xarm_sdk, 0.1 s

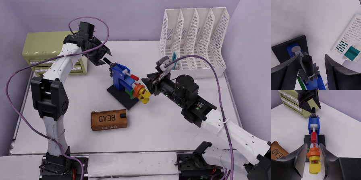R 281 -60 291, 74 66 -11, 67 -74 1, 26. L 482 122 176, 49 -28 -82, 54 -65 54, 49. Camera -165 16 952, 51 -4 -86, -4 -100 2
right.set_servo_cartesian([280.7, -59.9, 290.8, 172.9, -83.6, 49.1])
right.set_gripper_position(257)
left.set_servo_cartesian([482.3, 122.5, 175.7, 146.6, -9.4, 45.9])
left.set_gripper_position(476)

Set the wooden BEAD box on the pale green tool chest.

right.set_servo_cartesian([280.7, -59.9, 291.0, 171.5, -83.6, 50.5])
right.set_gripper_position(264)
left.set_servo_cartesian([456.5, 121.6, 169.2, 150.2, -5.5, 45.4])
left.set_gripper_position(483)
